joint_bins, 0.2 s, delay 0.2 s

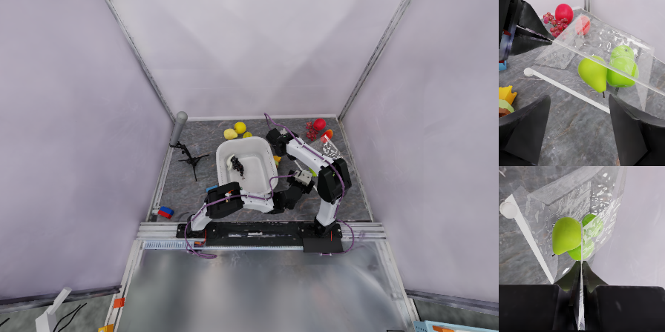R joints 33 106 88 -66 49 4, 347 -230 171, 48 -59 -65, 22 -63 74, 2. L joints -79 123 76 44 -47 -3, 231 -223 158, 85 -53 -5, -53 -85 1, 67. Camera -165 11 957, 49 3 -87, 1 -100 -3

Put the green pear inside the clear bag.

128 127 127 129 128 128 0 128 128 128 128 128 128 200
